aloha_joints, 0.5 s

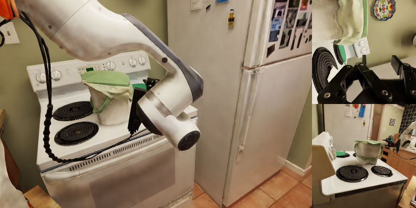R joints -15 4 -19 -139 93 84 -40, 525 -23 207, 53 84 9, 16 -21 96, 54. Camera 5 -461 457, 73 54 -43, 57 -82 -5
[-0.269, 0.078, -0.332, -2.426, 1.631, 1.458, -0.696, 0.61]

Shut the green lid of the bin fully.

[-0.268, 0.030, -0.331, -2.480, 1.670, 1.505, -0.725, 0.60]
